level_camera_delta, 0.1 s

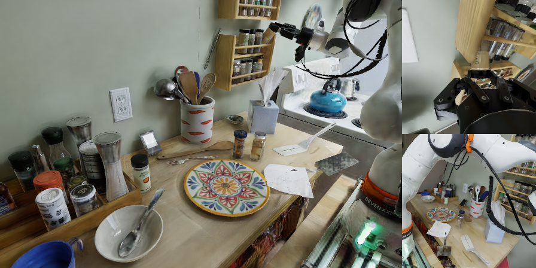R 351 11 1151, -92 -25 29, -35 23 -91, 52. Camera 467, 2 46 89, 100 -3 0

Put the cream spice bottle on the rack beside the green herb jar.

R493509514490500489460
